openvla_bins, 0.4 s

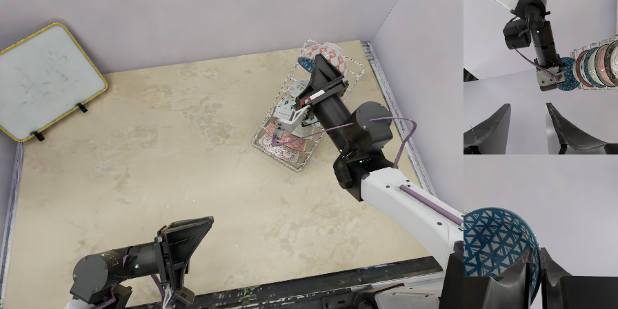R 178 -193 569, -45 -85 28, -16 -23 -96, 6. L -46 134 501, 98 -20 -2, 2 2 100, 32. Camera 738, -1 -37 -93

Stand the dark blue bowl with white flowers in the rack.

127 134 139 129 131 129 0 128 128 128 128 128 128 94
